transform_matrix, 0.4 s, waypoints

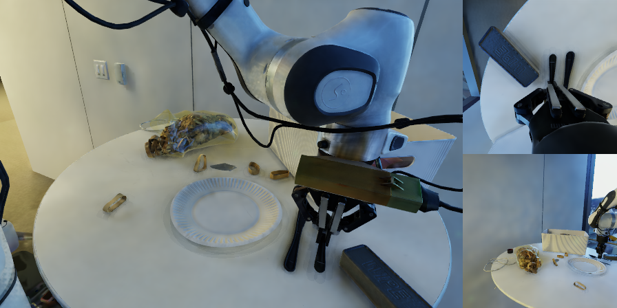R 327 -380 22, 0 0 -100, -1 100 0, 9. Camera -62 -355 346, 83 33 -44, 39 -92 4
matrix: -1.000 -0.011 0.000 0.327 -0.011 1.000 -0.001 -0.380 0.000 -0.001 -1.000 0.022; gripper: 0.009

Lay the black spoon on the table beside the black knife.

matrix: -1.000 -0.008 -0.001 0.327 -0.008 1.000 0.000 -0.380 0.001 0.000 -1.000 0.026; gripper: 0.021
